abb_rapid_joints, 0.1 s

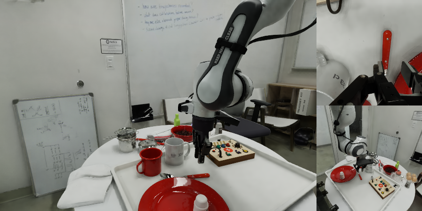R joints 2 42 6 -122 -5 165 -58, 544 95 89, 1 6 -100, -93 37 1, 34. Camera 128 485 429, 85 -46 -24, -48 -88 -2
MoveAbsJ [1.6,42.5,6.4,-121.8,-4.6,165.0,-57.7], vmax, fine, tool0;
g_MoveTo 34.3;

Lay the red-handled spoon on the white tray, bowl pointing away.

MoveAbsJ [1.8,42.8,6.2,-121.7,-4.7,165.2,-57.5], vmax, fine, tool0;
g_MoveTo 34.4;
